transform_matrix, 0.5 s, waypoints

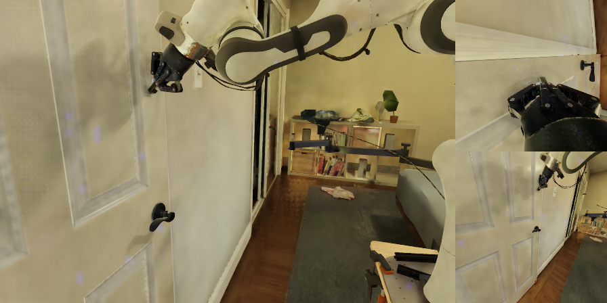R 792 4 508, 74 -28 -61, -58 20 -79, 0. Camera 362 726 548, 28 -92 -26, -96 -29 0
matrix: -0.338 -0.580 0.741 0.792 -0.941 0.196 -0.275 0.004 0.015 -0.790 -0.612 0.508; gripper: 0.000

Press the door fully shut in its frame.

matrix: -0.315 -0.585 0.748 0.840 -0.949 0.192 -0.250 0.007 0.003 -0.788 -0.615 0.502
